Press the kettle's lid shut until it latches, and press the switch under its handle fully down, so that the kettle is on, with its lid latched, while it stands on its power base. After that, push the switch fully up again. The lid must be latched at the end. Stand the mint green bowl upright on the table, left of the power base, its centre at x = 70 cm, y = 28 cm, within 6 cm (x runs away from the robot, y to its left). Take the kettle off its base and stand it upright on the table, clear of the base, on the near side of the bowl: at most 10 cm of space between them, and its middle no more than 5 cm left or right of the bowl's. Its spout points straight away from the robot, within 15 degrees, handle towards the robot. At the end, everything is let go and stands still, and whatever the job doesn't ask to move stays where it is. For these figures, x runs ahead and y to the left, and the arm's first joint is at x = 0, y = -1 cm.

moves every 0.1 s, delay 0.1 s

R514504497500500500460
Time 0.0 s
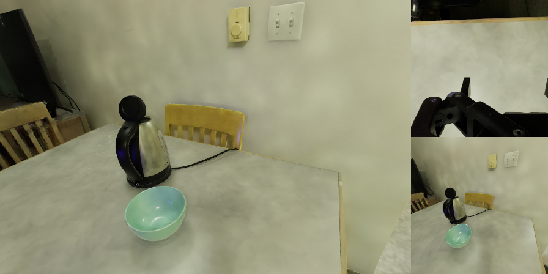C527 R355541347468595495419476554088e361438239

R527508495501501499460
R549515491502502498460
R567521487503502497473
R580526485503502496489
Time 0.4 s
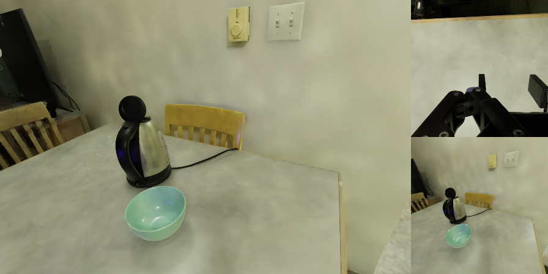C527 R364543346468595496420476555047e362438239

R584527483503502496500
R585528483503502496500
R584528484503501495500
R583528484503501495500
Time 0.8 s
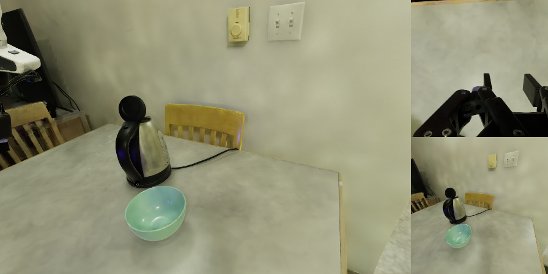C527 R386550342470595500421476557044e365438241

R583528484503501495500
R583528484503501495500
R584528485503502495500
R585527486502502495500
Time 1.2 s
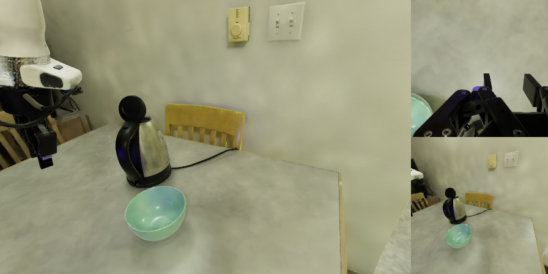C527 R411558337474596504422476558044e370438246

R586526487502501495500
R587526488501501496500
R588526488501501496500
R588527489502501496500
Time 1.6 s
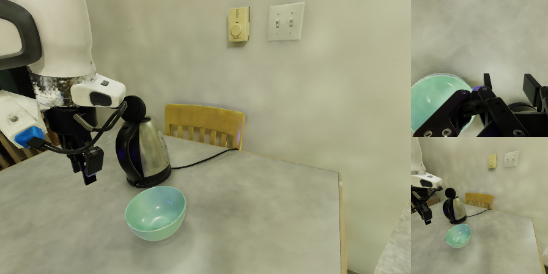C527 R438567331477597508423477560044e380441254

R588527490502501496500
R586528491503502496500
R585528493504503497500
R573534498504502498500
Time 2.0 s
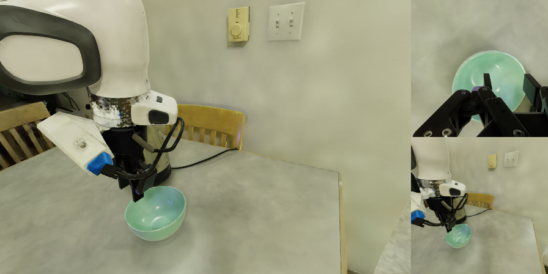C527 R460574326482598509423480561044e390445263

R561540501504502498500
R537544507503501499500
R518545511
R506531512
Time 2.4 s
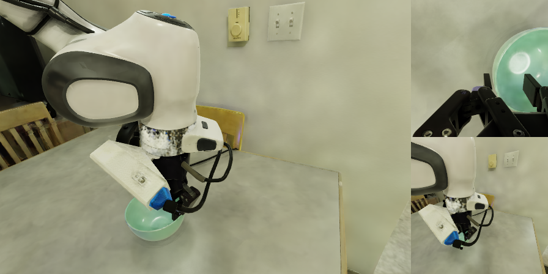C527 R476585324483598511424480562044e401452271

R502515512
R503502509503500499500
R504494507503500499500
R504493506503501499500
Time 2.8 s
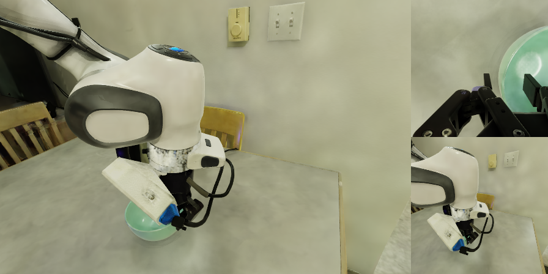C527 R477593325483598510424480562044e404456275

R502494505503501500500
R501496504
R500497502
R500498500
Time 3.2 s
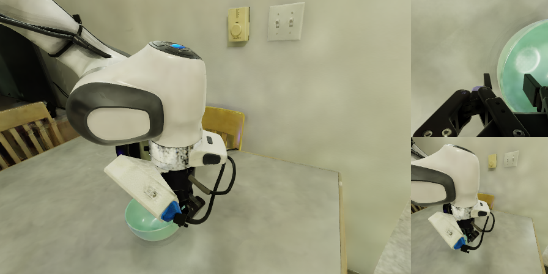C527 R478592327483598512424479562044e404456275

R499498500
R499498500
R498498500
R498499500
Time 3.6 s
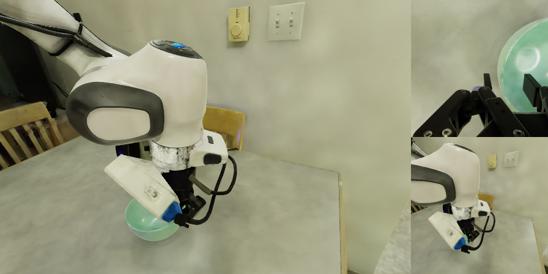C527 R478591327484598513424479562044e404456274

R498500500
R498500499
R498501499
R498501498
R498501498
R498512499
R498524500
R498530502
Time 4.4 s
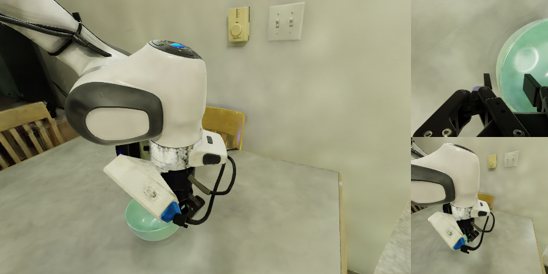C527 R477592327483598513425478562044e405456275

R501534502
R502532503
R503529504
R505521503
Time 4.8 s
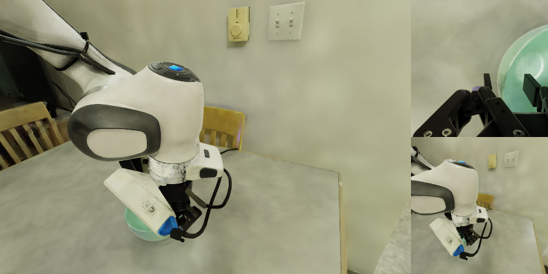C527 R475600327482598513425478562044e406458276

R506514503
R507509503500499498460
R507506503500499498460
R507506503500499499460
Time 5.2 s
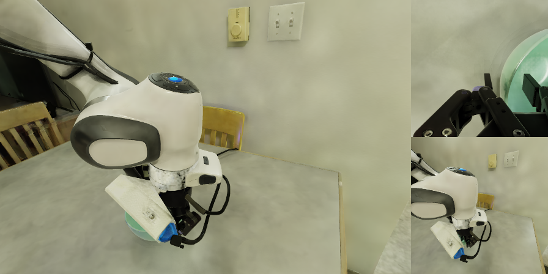C527 R475601327483598513425478562035e407460277

R505506503500500499474
R505506503500500500489
R504505502500500500494
R503505502500500500494
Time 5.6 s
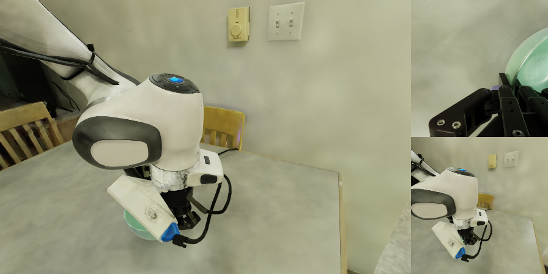C527 R476602328484598513424479562007e408460278

R502505501500500500494
R500505500
R500504500
R499504500
R499504500
R499504500
R499504500
R499495499
R500485499
R500475499
R499465499
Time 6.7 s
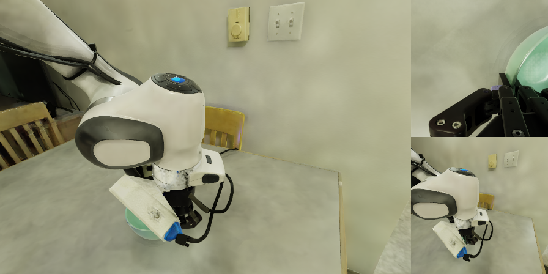C527 R477601329484598514424479562007e408460278

R497466497
R494470495
R493475492
R492480491497500501494
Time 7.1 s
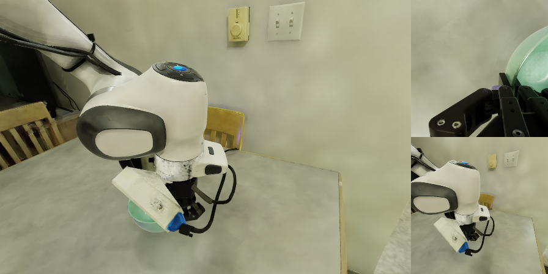C527 R478598330485598516424478561007e407459277

R492482490497500501494
R492482490497500501494
R493483491497501501494
R493486493
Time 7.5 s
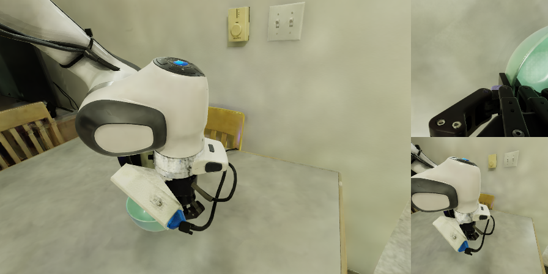C527 R478595329483598514424478561007e406458276

R494492496
R495498498
R498502499
R501504500
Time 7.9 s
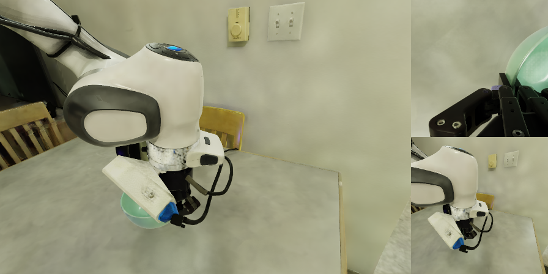C527 R476592328483598513424479562007e404456274

R503503500
R504503501
R504502501
R504502502
R504502502
R504502502
R504502502
R503503502
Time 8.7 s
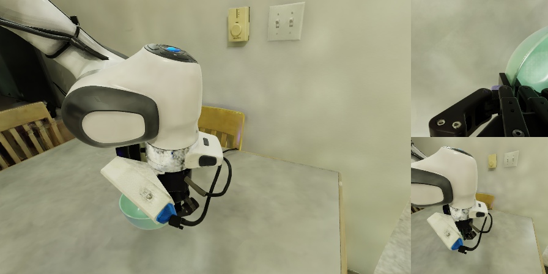C527 R476592327483598513425479562007e404456274

R503503502
R502502502
R502501502
R501500502
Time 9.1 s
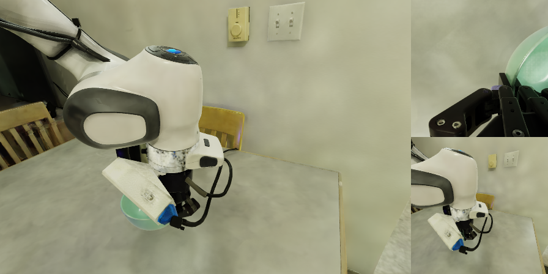C527 R476593328484598513424479562007e404456275

hold
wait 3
R485498493500502500494
R471497486500504500494
R446495477500507500494
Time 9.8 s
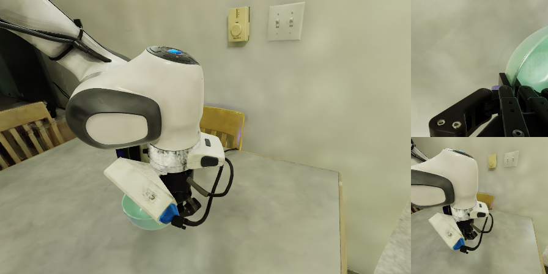C527 R476593328484598513425479563007e404456275

R425491471501510500494
R406486475502512500494
R396482480503513500494
R392481494503514500494
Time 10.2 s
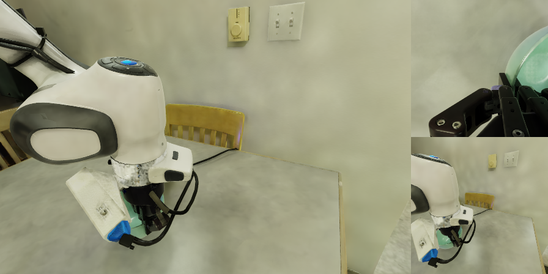C527 R457595321485598511431481570006e395449269

R392483504504514500494
R397486517504513500494
R403489525504513500494
R412491536503512500494
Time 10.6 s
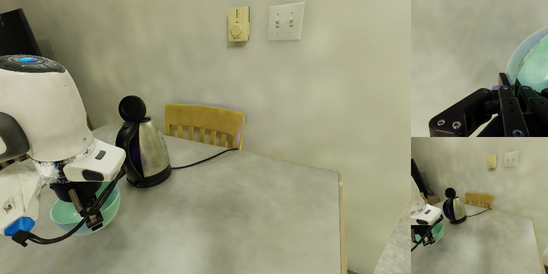C527 R427592327487598514439481577006e382443263

R420493543502512500494
R431494554502512500494
R440495561502512500494
R456497571502511500494
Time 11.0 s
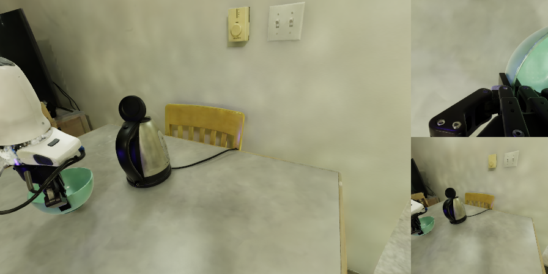C527 R403590342489598517448480583006e376442265

R469501579501510500494
R484506587500509500494
R494510591500509500494
R502512593499508501494
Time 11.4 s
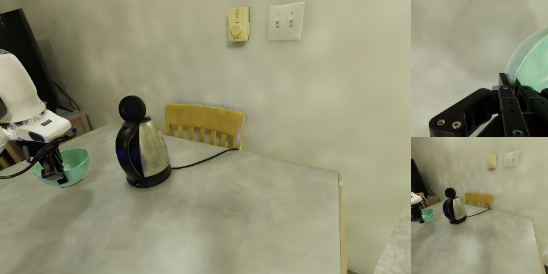C527 R393588363491598520455478586007e374445272

R506512593498508501494
R509511590498507501494
R509510588498507500494
R507514574498505500494
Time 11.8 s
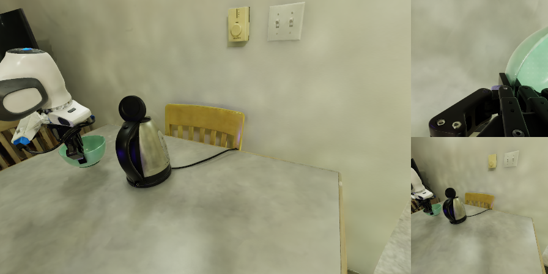C527 R393589390492597521462478590007e376455288

R506518561498504500494
R505523543
R506526530
R505524517
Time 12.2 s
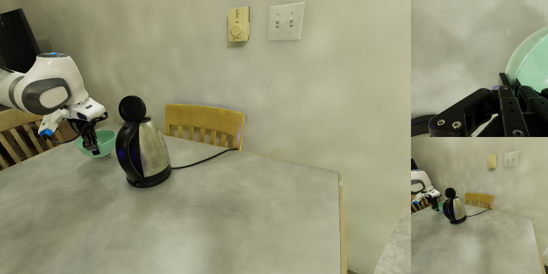C527 R393595410492597521465478591007e377466301

R505521508
R504516503
R503511501
R503506500
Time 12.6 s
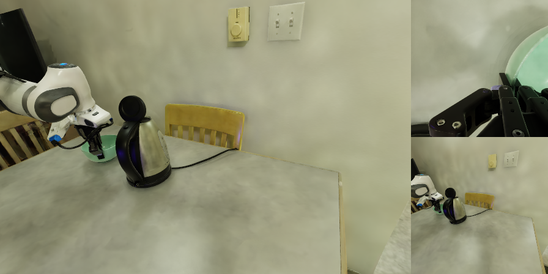C527 R393601411492598520465479591007e377471305

R503502500
R503501500500500499538
R503501500500500499538
R503501500500500499538
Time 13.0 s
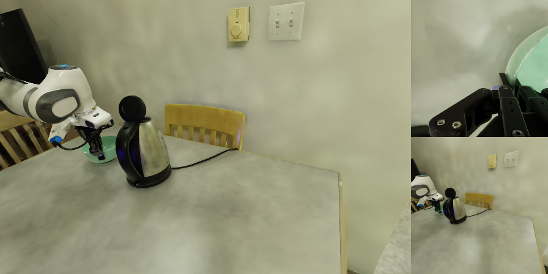C527 R393602412492598520465479591020e377472305

R503501500499500499525
R503502499499500499512
R501502500
R500501499
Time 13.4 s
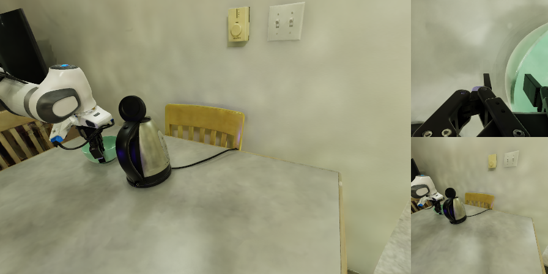C527 R394602412493598520465479591045e377472305

hold
hold
hold
hold
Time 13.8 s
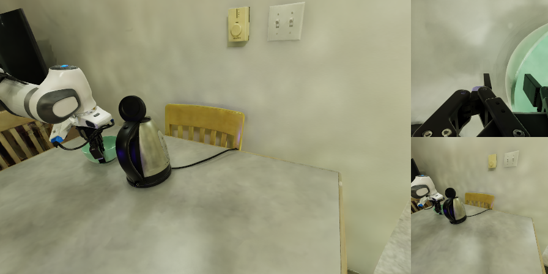C527 R394602412493598519465479591045e377472306

hold
hold
hold
hold
hold
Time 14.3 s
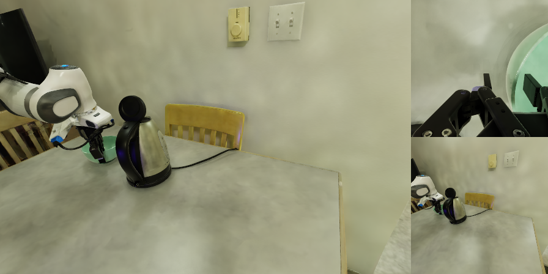C527 R394602412493598519465480591045e377471305

R501488497
R502475495
R504458488501499500500
R506443481501497499500
R509434467501492498460
R512432454501487496460
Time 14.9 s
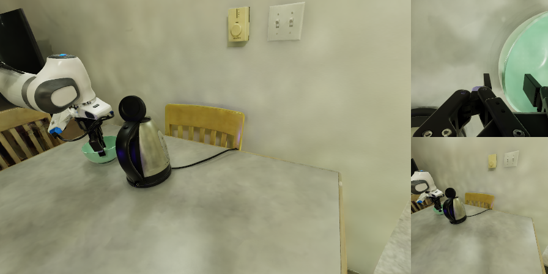C527 R397590412494598520463479591043e377466300

R517431439502480494460
R521432430503475493474
R523433424504472492489
R523434421504470491500
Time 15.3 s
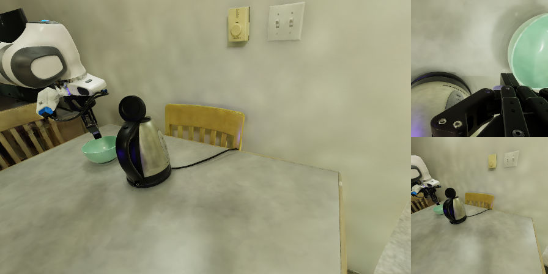C527 R405570399497598521445480581001e376453284

R524435422504469490500
R525436424504467489500
R533443430505464488500
R541449436506462487500
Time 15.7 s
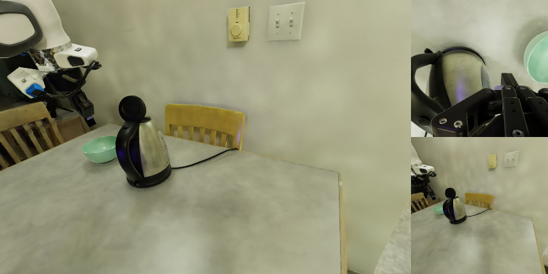C527 R414553382500597524424484563001e375443266

R549467451506461486500
R553481465506461486500
R546494479505466489500
R538500491506471491500
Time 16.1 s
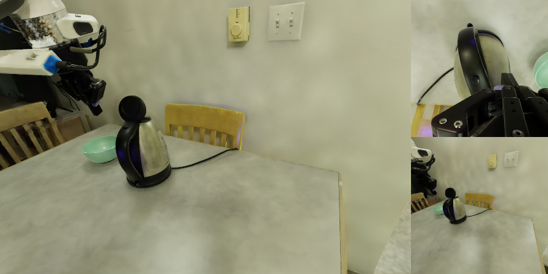C527 R431542368504596529404495529001e374439253

R522502499505481495500
R510502505505489497500
R502502508504494499500
R499501509504496500500
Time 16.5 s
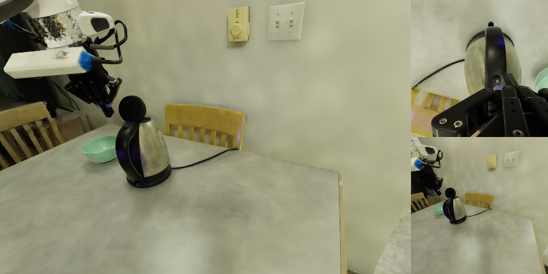C527 R439542365504595530401501511001e375439252

R499500509504497501500
R499500509505497501500
R499500508504498500500
R499500505
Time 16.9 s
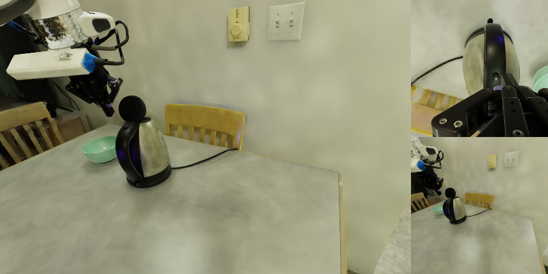C527 R438542366503595532400500509001e375439252

R499501502
hold
hold
R501500498
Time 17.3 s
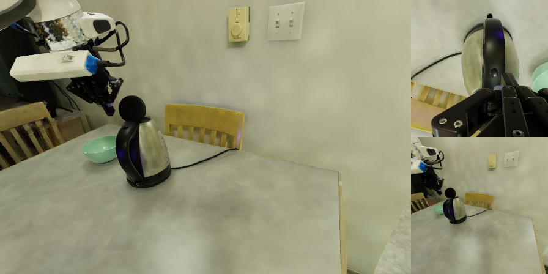C527 R438542367503594534400500508001e375439253

hold
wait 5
R501501512
R503501525
R507503544500499500500
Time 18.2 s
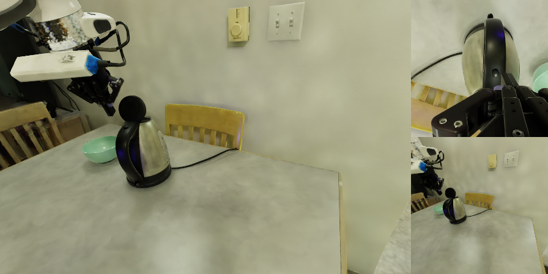C527 R438542368503594534400500508001e376440255

R511504561
R513508568
R513512568
R510516561
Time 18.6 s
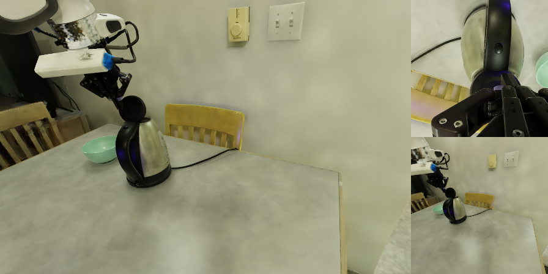C527 R440543384504593536400502506001e379443265

R507517554497501502500
R504518543498501502500
R502519535498501502500
R501520526498502502500
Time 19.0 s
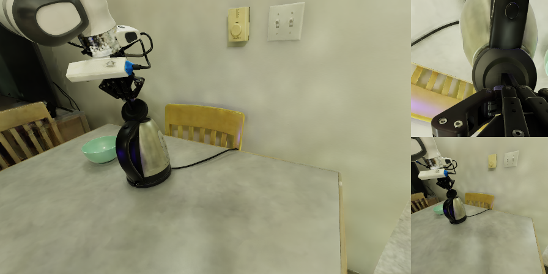C527 R442548395503593535400501505001e383448277

R501520520498502502500
R500516514
R500512511
R500509508
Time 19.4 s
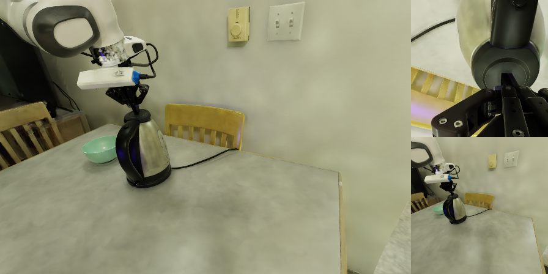C527 R442554400502594534400500505001e384452282

R500508507
R500508507
R500509506
R500510506
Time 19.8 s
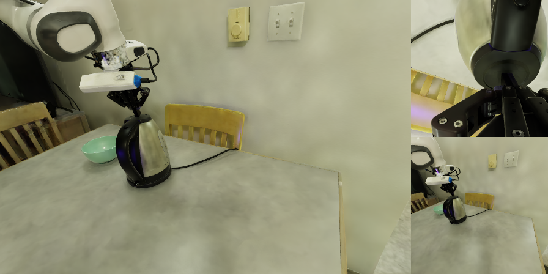C527 R442557400502594534400500505001e385453284

R500511506
R500510505
R500509504
R500509503
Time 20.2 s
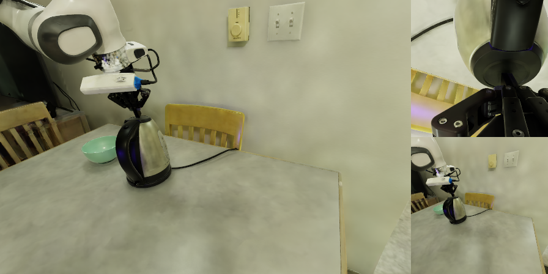C527 R442557401502594535400500506001e385453284

R500509503
R500509503
R500509503
R500509503
R500509502
R499509501
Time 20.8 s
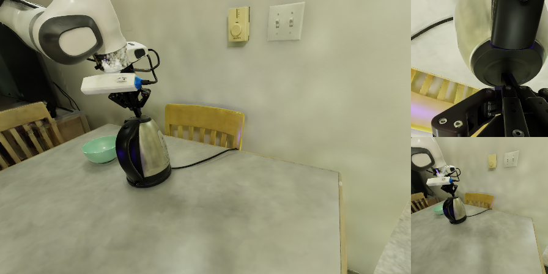C527 R442557402502594535400500506001e385454284

R499509500
R499509500
R499509500
R499508500
R499509500
R499509500
R499508499
R499508499
R499508499
R499496497
R499484495
R498473480
R496462465
R495464439500501500500
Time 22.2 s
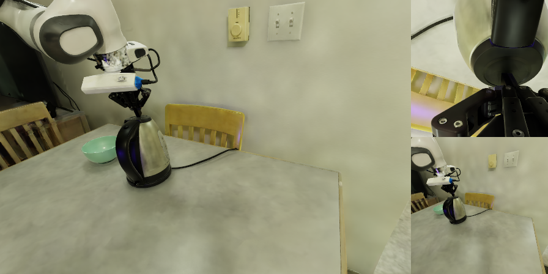C527 R443556401502594535400500506001e384452282

R492470415
R488480397501499499500
R485487390502498499500
R483504397506498499500
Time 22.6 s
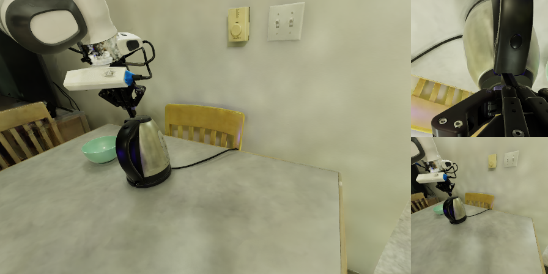C527 R444552380502594534400499508001e381445269

R482520406508499499500
R484540429510499498500
R487549451510499498500
R490539471508498497500
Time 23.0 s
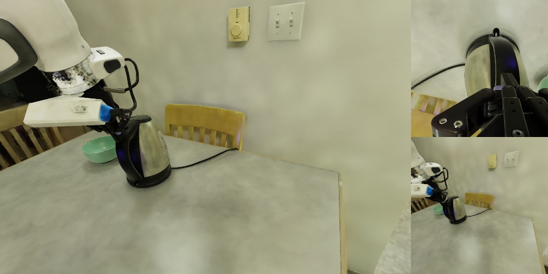C527 R441560359501591542400498508001e377441258

R494536488507498497500
R498526499506498497500
R500532503507498497500
R502526506506498497500
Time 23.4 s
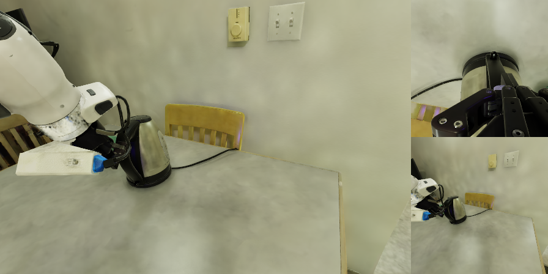C527 R438574353502587549400498508001e379442263

R504529514508498497500
R505532521509499497500
R506533529511498497500
R507534535512498498500
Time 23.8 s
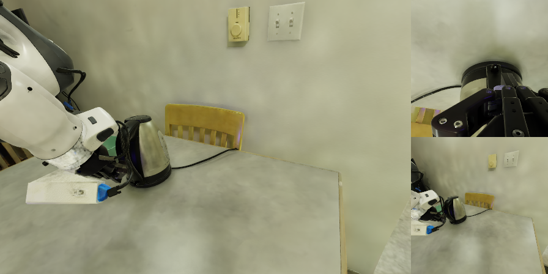C527 R438585353504584555400499509001e382446272

R509527534511498498500
R510520531509498498500
R509510526507498498500
R508502523505498498500
